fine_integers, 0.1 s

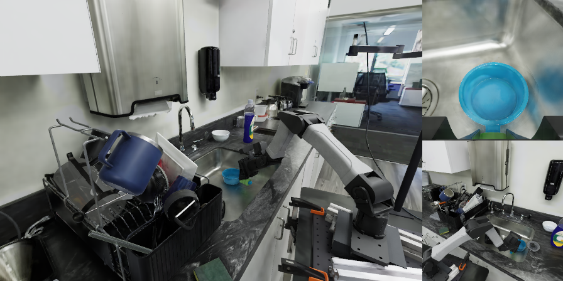R 499 -296 54, 81 -16 -57, -21 -98 -2, 33. Camera 97 573 620, 53 -77 -35, -82 -57 -1
49942,-29635,5448,26927,-3046,14189,3325

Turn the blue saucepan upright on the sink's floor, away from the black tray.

50399,-30018,6314,26743,-2918,14310,5222
